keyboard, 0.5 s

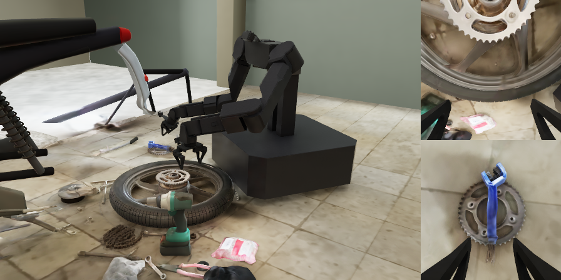R -282 782 2274, -42 88 24, 50 0 87, 51. L -89 682 1558, 1 100 -2, 76 1 65, 99. Camera 908, 0 34 94, 100 0 0

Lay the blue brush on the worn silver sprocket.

esc
